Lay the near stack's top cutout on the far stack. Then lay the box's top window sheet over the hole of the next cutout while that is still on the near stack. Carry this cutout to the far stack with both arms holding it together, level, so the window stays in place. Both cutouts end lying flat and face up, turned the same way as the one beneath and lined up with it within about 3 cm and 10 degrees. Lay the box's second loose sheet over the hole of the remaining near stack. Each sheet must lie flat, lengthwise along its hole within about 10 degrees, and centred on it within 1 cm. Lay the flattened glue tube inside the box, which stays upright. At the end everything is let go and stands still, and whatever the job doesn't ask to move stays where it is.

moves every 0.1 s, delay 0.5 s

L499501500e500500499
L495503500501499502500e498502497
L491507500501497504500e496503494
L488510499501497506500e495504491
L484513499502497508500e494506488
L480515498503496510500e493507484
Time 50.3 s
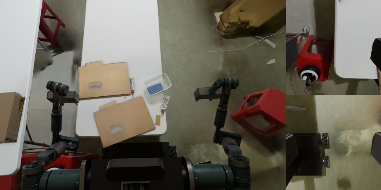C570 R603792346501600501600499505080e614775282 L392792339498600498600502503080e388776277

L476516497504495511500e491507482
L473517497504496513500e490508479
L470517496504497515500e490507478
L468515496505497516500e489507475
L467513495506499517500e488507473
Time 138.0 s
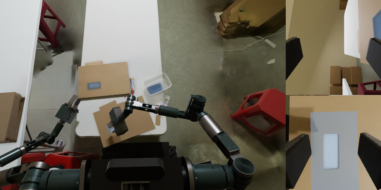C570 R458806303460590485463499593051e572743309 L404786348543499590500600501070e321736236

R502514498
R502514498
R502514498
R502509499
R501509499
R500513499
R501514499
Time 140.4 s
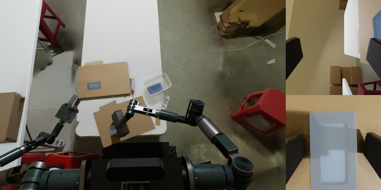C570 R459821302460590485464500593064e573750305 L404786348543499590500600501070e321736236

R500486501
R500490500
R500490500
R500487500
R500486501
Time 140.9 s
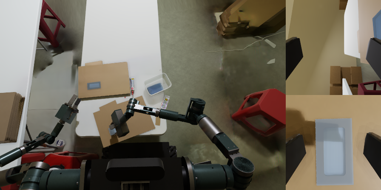C570 R459815302460591485464500593064e573748306 L404786348543499590500600501070e321736236

R500486501
R500492500
R499497500e499503498
R500500500
hold
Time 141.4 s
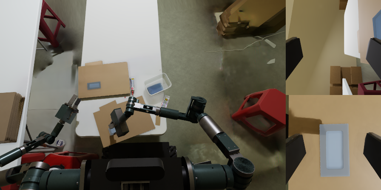C570 R459808302460591485464500593064e573746308 L404786348543499590500600501070e321736236

hold
hold
R503501503500499500500e501499501
R513504509503495498500e507496505
R526508517506491496500e515491510
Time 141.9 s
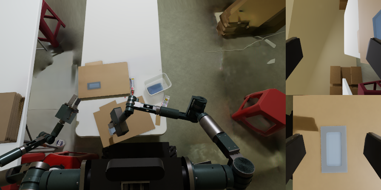C570 R459805302460591485464500593064e574745309 L404786348543499590500600501070e321736236

R537510524508487495500e523486514
R549511531510484494500e530481517
R559510537511482493500e536476518
R566508540511481492500e538472517
R571504541510480491500e540469515
R574500539508480490500e540466512
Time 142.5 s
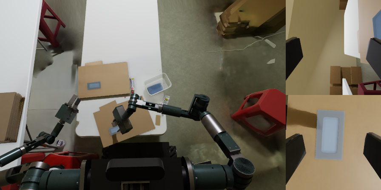C570 R466807307465593487454495589064e578742311 L404786348543499590500600501070e321736236

R573497537507482490500e539466508
R571493534505483491500e538466505
R566491527503484492500e536468502
R559490522503487493500e531472499
R548490517502490495500e526476498
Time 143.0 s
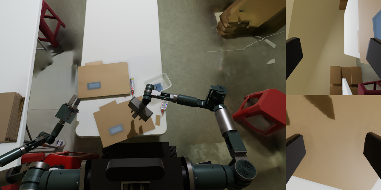C570 R499811327481598495424489564064e597728320 L404786348543499590500600501070e321736236

R535492512501493496500e519483497
R521495507500496498500e510490498
R507498502e504496499
hold
hold
